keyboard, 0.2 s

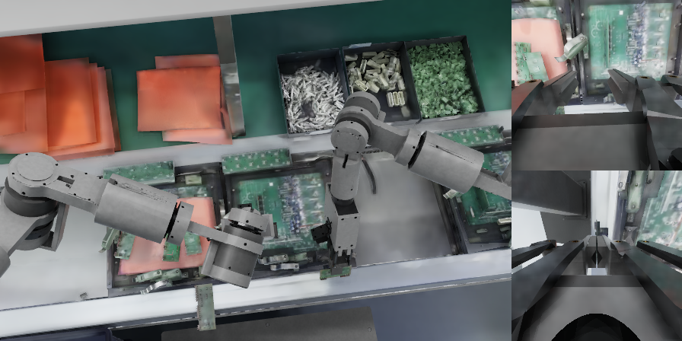R 165 1042 248, 4 93 -38, -13 38 92, 1. L -18 1037 311, -2 97 23, 99 0 11, 46. Camera 1238, 0 91 41, 100 0 0

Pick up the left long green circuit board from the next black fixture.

R> a14 r4 w19 i8 x1 L> a24 r5 s47 k3 z2
